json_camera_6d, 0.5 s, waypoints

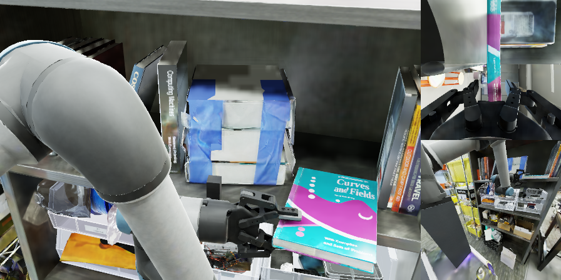R 138 154 677, 99 8 -14, 0 -88 -47, 53. Camera 460, 0 -89 -47
{"arm": {"position": [0.138, 0.154, 0.677], "rotation": [0.161, -0.461, 0.873, 0.002, -0.884, -0.467], "gripper": 0.053}}

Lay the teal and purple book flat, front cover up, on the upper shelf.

{"arm": {"position": [0.119, 0.182, 0.620], "rotation": [0.138, -0.493, 0.859, 0.026, -0.865, -0.500], "gripper": 0.053}}
